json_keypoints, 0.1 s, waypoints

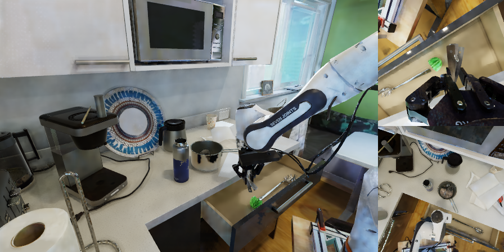R 363 -182 33, -12 -5 -99, 85 51 -13, 25. Camera 288 537 551, 43 -83 -36, -89 -46 0
{"arm": {"points": [378.2, -175.4, 152.2, 344.1, -193.4, 36.3, 382.4, -170.3, 30.2]}}

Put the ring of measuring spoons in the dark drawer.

{"arm": {"points": [378.8, -182.5, 82.8, 361.5, -193.3, -35.9, 379.6, -183.9, -37.6]}}
